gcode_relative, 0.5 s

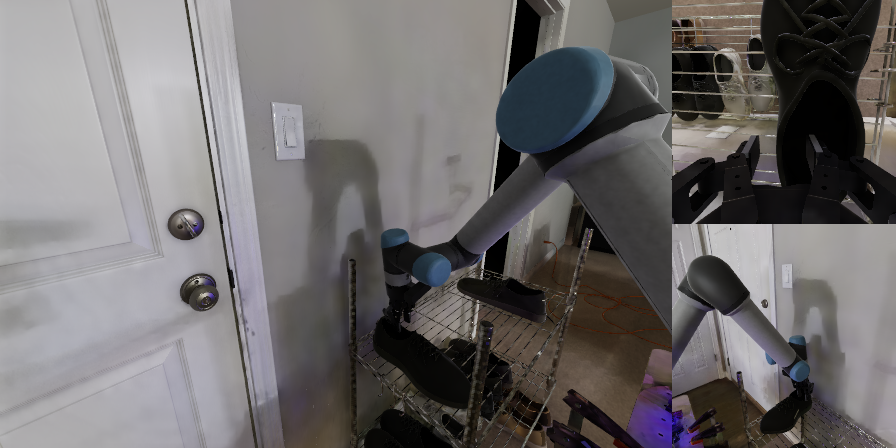R 602 5 -40, 0 -16 -99, -8 98 -16, 42. Camera 154 553 466, 79 -55 -26, -58 -81 -4

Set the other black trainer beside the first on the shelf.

G91 G1 X0.4 Y3.9 Z24.3 A0.0 B0.0 C0.0 S41.8
